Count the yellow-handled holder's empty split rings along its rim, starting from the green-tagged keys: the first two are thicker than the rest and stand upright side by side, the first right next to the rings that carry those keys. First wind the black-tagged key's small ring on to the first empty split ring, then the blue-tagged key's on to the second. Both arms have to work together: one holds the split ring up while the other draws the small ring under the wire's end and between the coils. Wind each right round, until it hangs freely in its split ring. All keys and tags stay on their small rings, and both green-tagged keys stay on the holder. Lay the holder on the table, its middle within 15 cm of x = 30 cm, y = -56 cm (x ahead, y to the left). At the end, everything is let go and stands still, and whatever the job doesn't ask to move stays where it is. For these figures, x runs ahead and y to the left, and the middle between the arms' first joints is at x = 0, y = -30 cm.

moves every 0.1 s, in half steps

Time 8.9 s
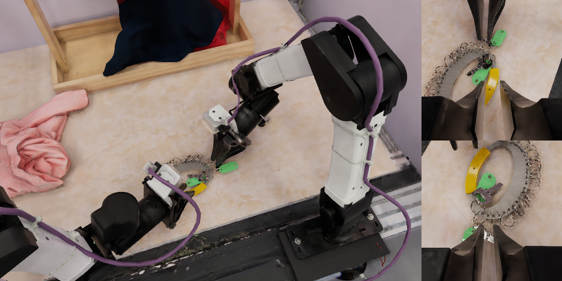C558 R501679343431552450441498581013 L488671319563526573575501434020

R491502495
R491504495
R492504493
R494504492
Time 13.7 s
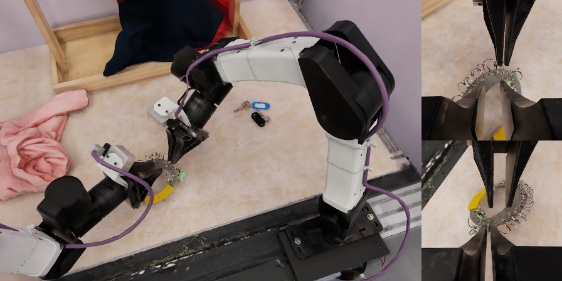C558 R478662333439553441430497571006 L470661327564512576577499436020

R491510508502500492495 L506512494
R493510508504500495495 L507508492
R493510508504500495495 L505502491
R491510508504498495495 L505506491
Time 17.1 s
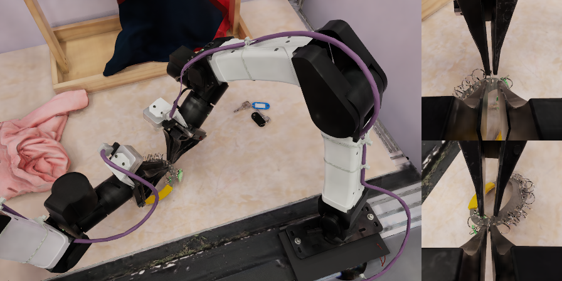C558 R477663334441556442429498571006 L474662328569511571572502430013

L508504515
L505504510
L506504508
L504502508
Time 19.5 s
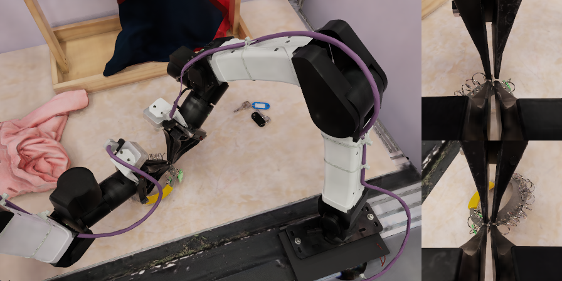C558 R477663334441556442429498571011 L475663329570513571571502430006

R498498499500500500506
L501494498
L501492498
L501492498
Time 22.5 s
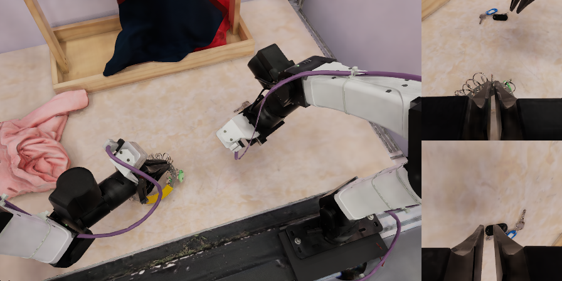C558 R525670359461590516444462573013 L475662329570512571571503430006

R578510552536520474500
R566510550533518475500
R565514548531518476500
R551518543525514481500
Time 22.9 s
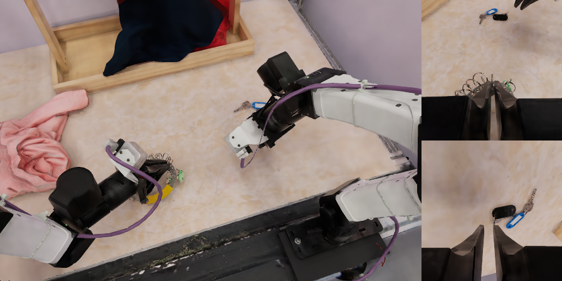C558 R533672362469591528445459572013 L475662329570512571571503430006

R537518543519512485500
R525520539516510488500
R520522536514508490500
R521526534510508488500
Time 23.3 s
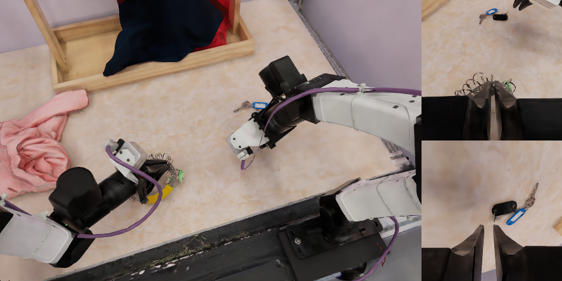C558 R534674364470590532445457572013 L475662329570512571571503430006

R520522529510508488500
R518520529510506488500
R517520526510506488500
R517518524507506490500
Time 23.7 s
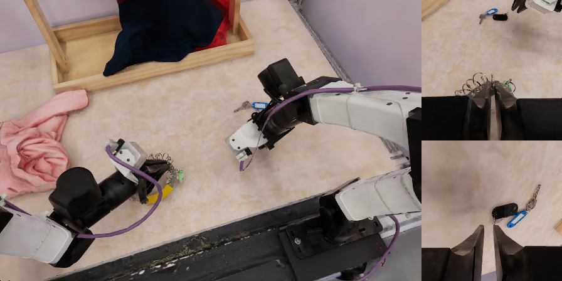C558 R534676365470590533445456571013 L475662329570512571571503430006

R518514522507506490500
R520510523507506490500
R519510521507506490500
R519510519507506490500
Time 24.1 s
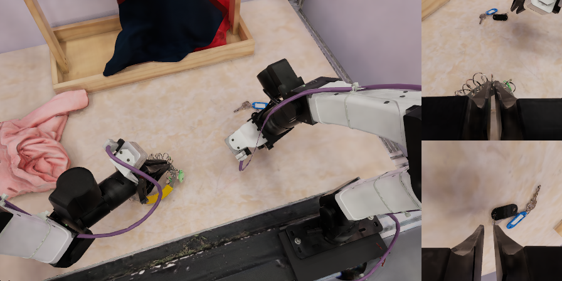C558 R533676365471590533445456571013 L475662329570512571571503430006

R519510519507506490500
R518508516506504489500
R515504513504504493500
R509500511504504495500
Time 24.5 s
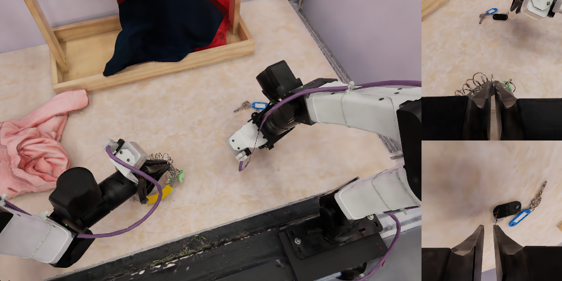C558 R535678367475590535445457571013 L475662329570512571571502430006

R505498506
hold
hold
hold
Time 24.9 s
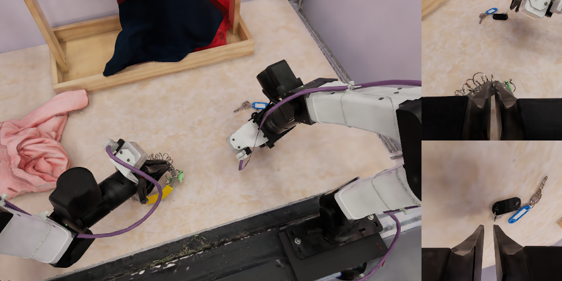C558 R536678368476590537445456571013 L475662329570512571571502430006

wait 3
R499502504499498502500
R501504511500496500500
R501508515
R500506519502494501500
R497502522504492501500
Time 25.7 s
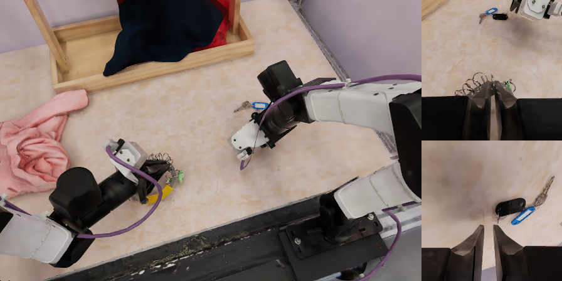C558 R537680369478591536444458571013 L475662329570512571571502430006

R493498521503492503500
R491498520503492503500
R490496518503494503500
R489492515503494505500
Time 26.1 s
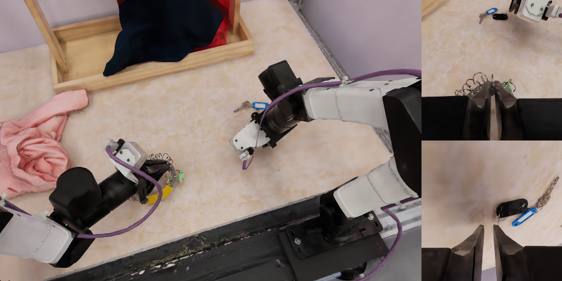C558 R538681370478591535442459570013 L475662329570512571571502430006

R487488515505496506500
R488488513505496506500
R488488513503496505500
R488488511503496505500
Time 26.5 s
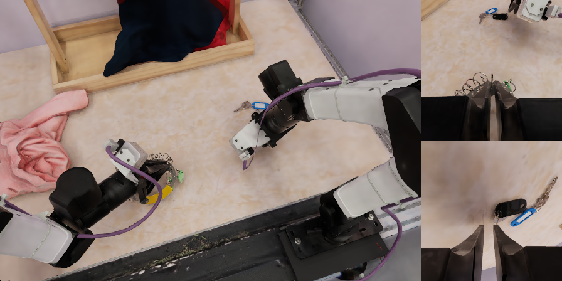C558 R538681370478591536441458569013 L475662329570512571571502430006

R490488512503498505500
R491490510
R496494507
R497496503
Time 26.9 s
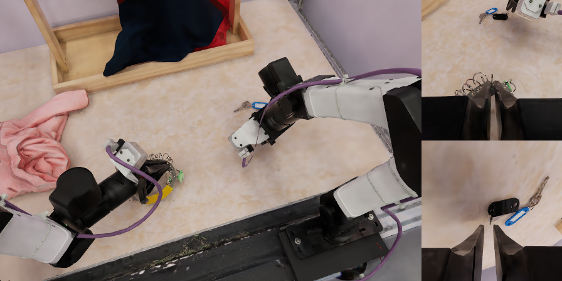C558 R536680371476590536441457569013 L475662329570512571571502430006

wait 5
R497506501
R493510502500498500500
R493510502
R491512501
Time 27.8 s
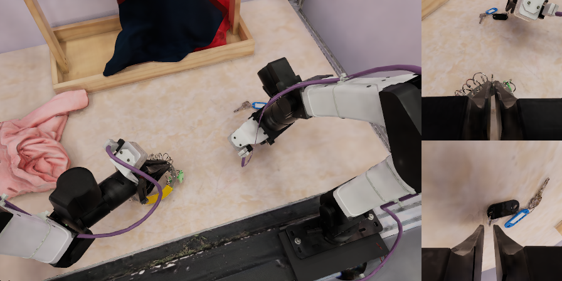C558 R536680372476590536442457569013 L475662329570512571571502430006

R493512502
R493512502
R496512499
R497510497
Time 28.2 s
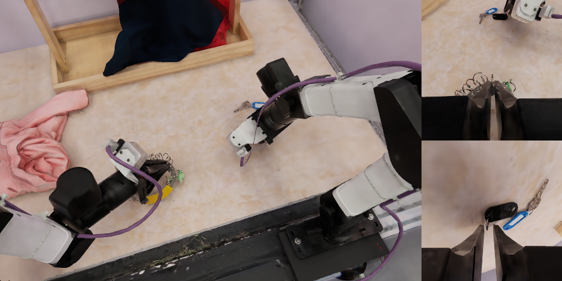C558 R536681373475590537442456568013 L475662329570512571571502430006

R499508496
R500508494
R501508492
R501508492
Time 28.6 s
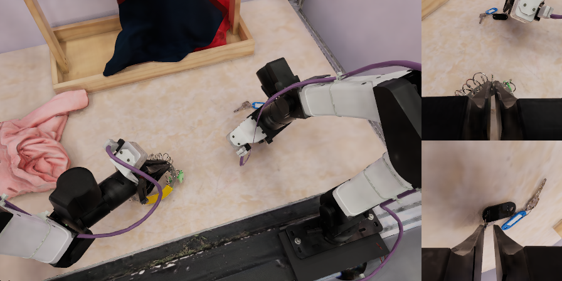C558 R535681374475589537442455568013 L475662329570512571571502430006

R501508492
R501508492
R501508490
R501508490
R502506492
R504504495
hold
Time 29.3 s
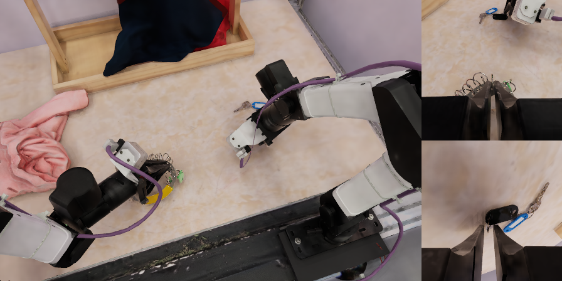C558 R535682373475590536441456568013 L475662329570512571571502430006

hold
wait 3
R502500501500502500487
R502500501500500500487
R502500501500500500493
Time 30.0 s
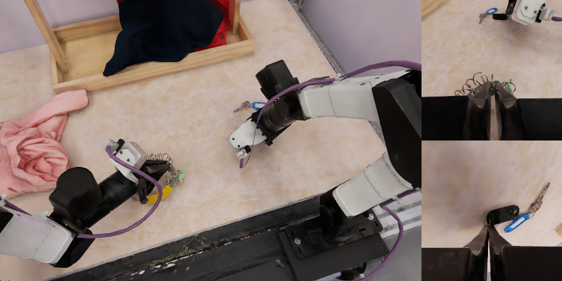C558 R535682372475590536441456568001 L475662329570512571571502430006

hold
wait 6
R486474491491502501499
R474450483484506505499
R465426476477510507499
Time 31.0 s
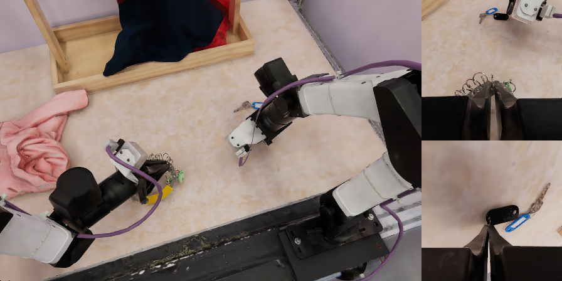C558 R534680372476591533442459571001 L475662329570512571571502430006

R456408473474512511499
R455410465469514511499
R459424456463516511499 L500500500500498500495
R460448447454518513499 L500500500500492500495
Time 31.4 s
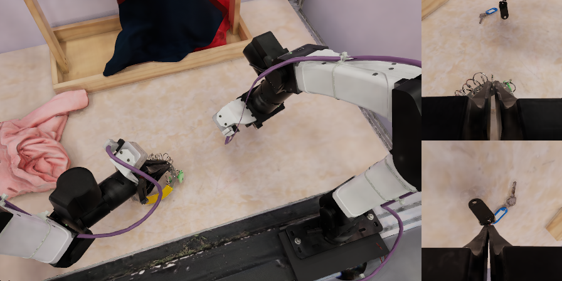C558 R527667370472592526448463577001 L475662329570512571571502430006

R459468445448520513499 L500500500498486499495
R455486444441522513499 L498500499498482499495
R449490442439522514499 L501500498496478499495
R447486443440522517499 L497498501496476499495
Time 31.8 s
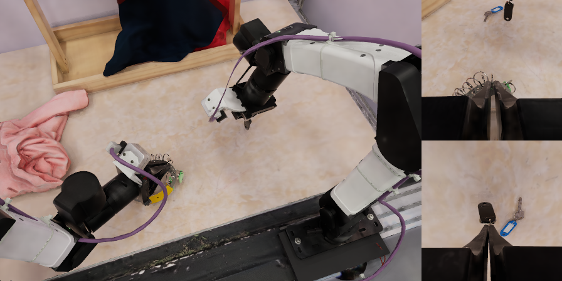C558 R522666366468595507458480589001 L476663329564513575576503435006

R444482445441522519499 L495498503496474499495
R444480446441524519499 L492500504494472498495
R445478449441524519499 L491500503494472498495
R442476450441524521499 L491502503494470498495
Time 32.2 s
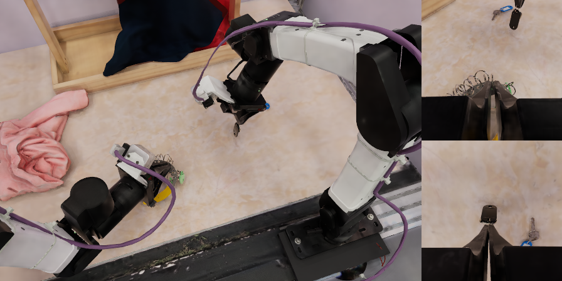C558 R515666361461591488469499595001 L476663329556514582582502443006

R442476450441524521499 L491500503494470498495
R440474450441524521499 L490500505496476499495
R442474450441524521499 L492498506496484499495
R440470452441522521499 L493494508499490497495
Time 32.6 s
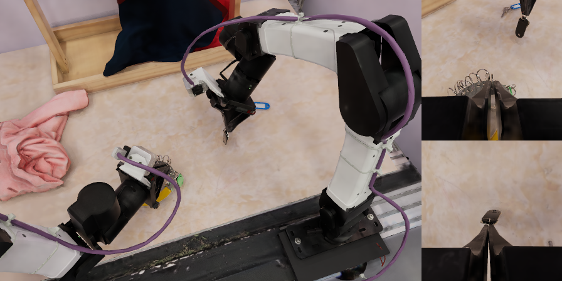C558 R508666356452583472478520596001 L476663329548516586587501451006

R438470451440522523499 L498494506499494497495
R435468452440522523499 L501492504
R435468454440522523499 L503492505
R434466456440522523499 L503492503
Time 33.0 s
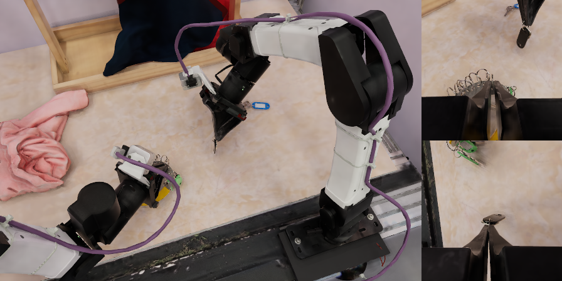C558 R502666350443570458486542589001 L475663329546517587588501453006

R434466458440522523499 L505492504
R430466461442522526499 L506494502
R432468462442522526499 L506494502
R434472458444522524499 L504494499
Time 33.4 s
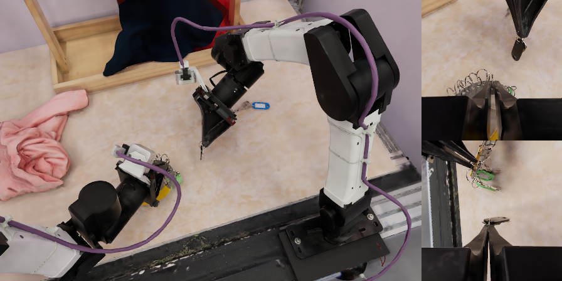C558 R494665346433554449491562578001 L475663329546517587588500453006

R440476458447520521499 L504496499
R451476470459514518499 L503496499
R454474481472510516499
R458474487481506515499
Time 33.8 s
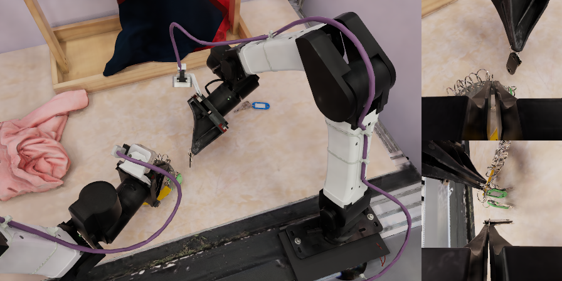C558 R489665342427543447494573568001 L476663329546516587588500453006

R461480484484502512499
R466480481486500510499
R471478487490500512499
R475482486491500510499
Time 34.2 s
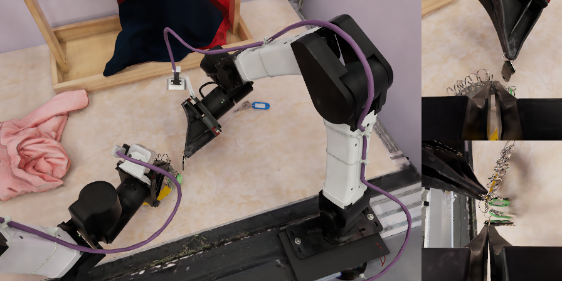C558 R485665340426540447494576565001 L476663329546516587588500453006

R475480486493498510499
R475478486494498511499
R479476487494498511499
R485478487495498509499
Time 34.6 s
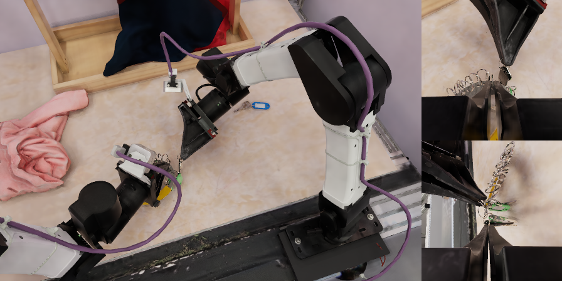C558 R483666339425540447495576564001 L476663329546516587588500453006

R488474490495498509499
R490474491497496510499
R492474491497496510499
R493474489497496510499
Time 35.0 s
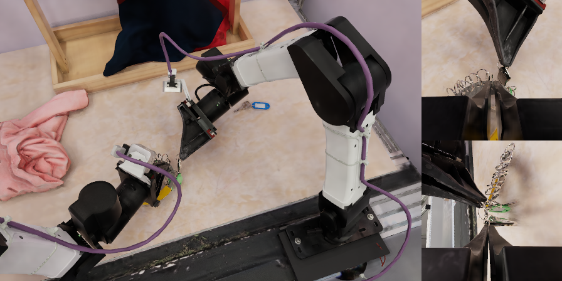C558 R483666339425539446494577564001 L476663329546516587588500453006

R492474491497496510499
R495478494498498508499
R496484499
R497490501
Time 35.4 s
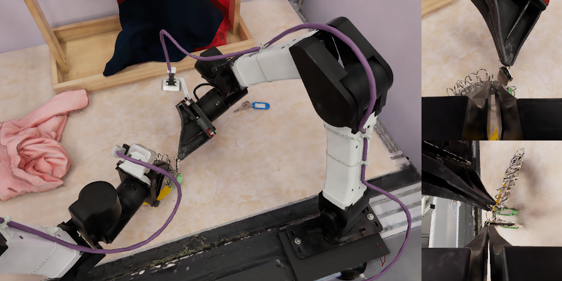C558 R482663338424535445491578562001 L476663329546516587588500453006

R499496504
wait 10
R498502499
R495504496
R494506494
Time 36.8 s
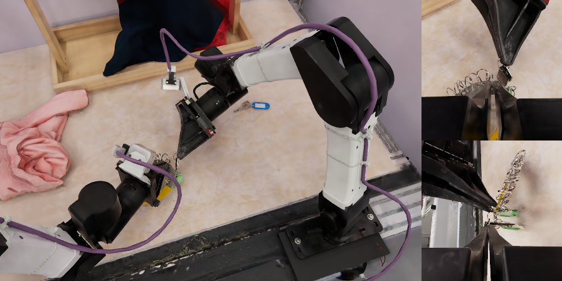C558 R482663338424535445491578562001 L476662329546516587588500453006

R492508491
R494510486
R495512482
R495512482
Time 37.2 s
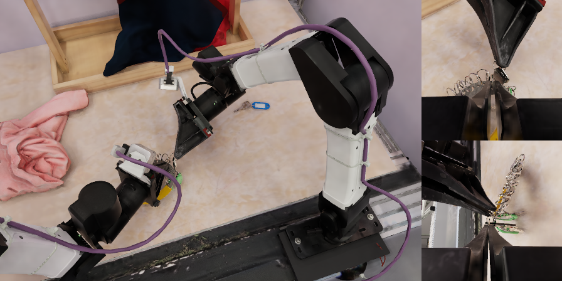C558 R480663337424534445490578562001 L476662329546516587588500453006

R495510484
R493508487
R495510490
R499510491
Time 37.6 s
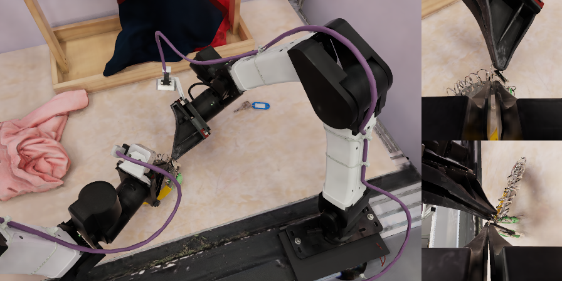C558 R479662337424534445490578562001 L476662329546516587588500453006

R499512491
R501512492
R501512492
R501512490
R501512490
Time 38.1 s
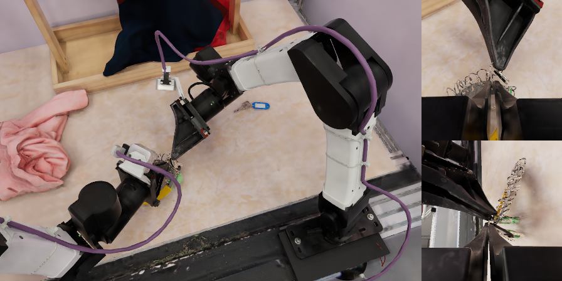C558 R479662337424534445490578562001 L476662329546516587588500453006

R501512490
R501512492
R502508494
R501506498
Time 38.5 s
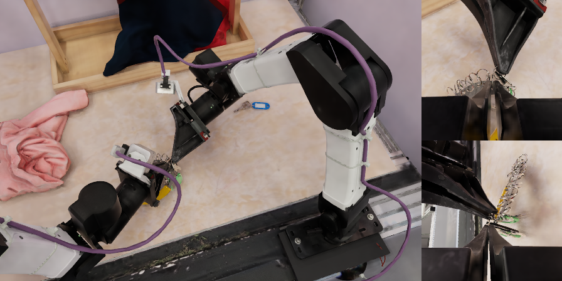C558 R479664336424535445491578562001 L475663329546516587589500454006

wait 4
R499498504
R497498503
R494498505
R494500505
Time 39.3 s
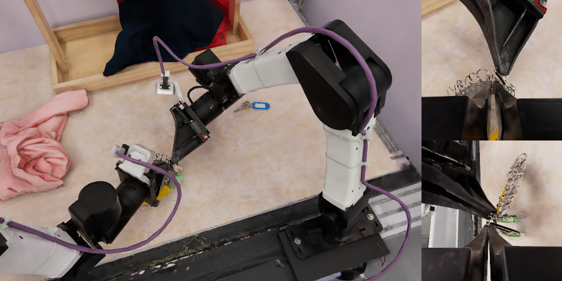C558 R479664336424535445491578562001 L475663329546516587589500454006

R494500506
R496502507
R494502506
R494500506
R494500506
R494500506
R494500506
R496500507
R496500507
R496502505
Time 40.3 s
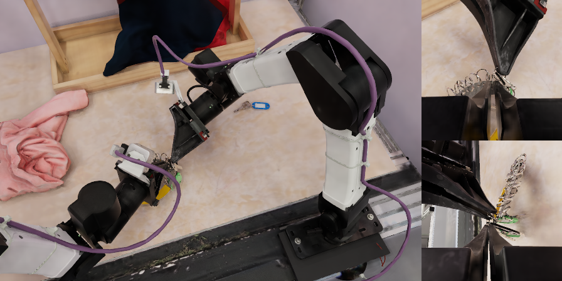C558 R478664336424535445491578562001 L475662329545516588589500454006

R497502503 L504500499
L505502497
L505502497
L505502497
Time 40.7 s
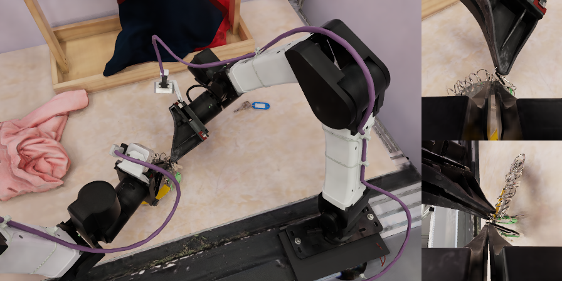C558 R478664336424535445491578562001 L475663330545516588589500454006

L505500497
L505500497
L505500497
L505500497
R503500503 L505500497
R504502508 L505500497
R506502508 L505500497
R506500508 L504500499
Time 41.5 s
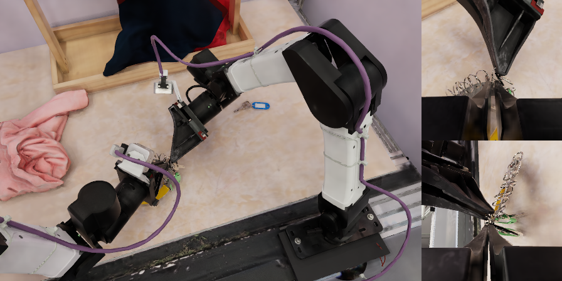C558 R478665337425536445492578562001 L475663330545516588589500454006

R505498504 L504500499
R505498504 L504500499
R505498504
R503498503
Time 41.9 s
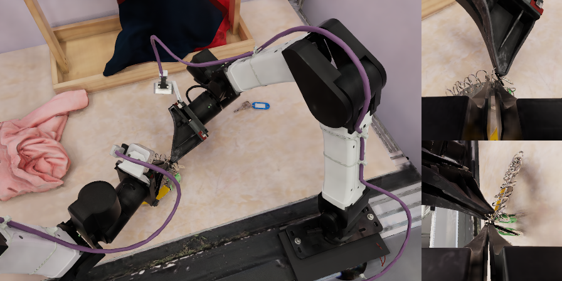C558 R478665337425536444491578562001 L475663329545516588589500454006

R503498503
R503498505
R503498503
hold
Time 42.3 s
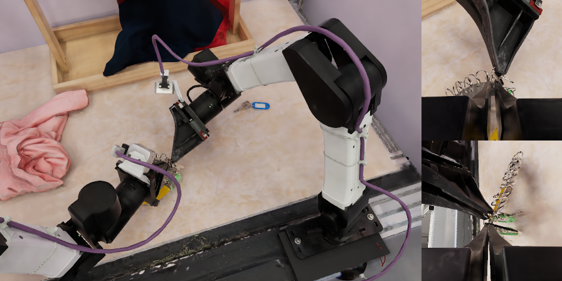C558 R479665337425536444491578562001 L475662329546516587589500454006

hold
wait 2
R502500501
R504504499
R504506499
